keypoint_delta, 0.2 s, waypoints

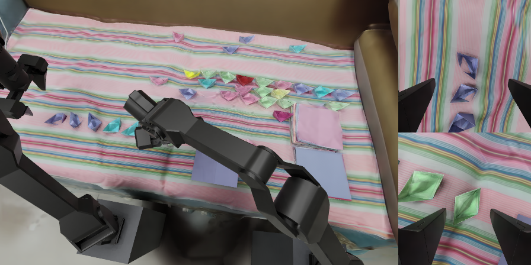R -81 554 249, -7 94 34, 98 0 19, 52. L -477 482 331, -19 98 1, 7 0 100, 86. Camera 600, 0 91 42, 100 0 0

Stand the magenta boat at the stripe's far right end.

R501485495495500499504500501 L500500500500500496500500505
